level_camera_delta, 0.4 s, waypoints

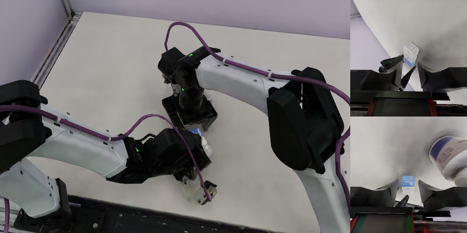R 43 672 395, -4 99 10, 90 -1 43, 59. L 39 660 342, 62 68 40, -58 73 -36, 46. Camera 699, -1 84 55, 100 1 0

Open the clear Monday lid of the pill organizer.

R500500500500500500460 L503500501500500500499
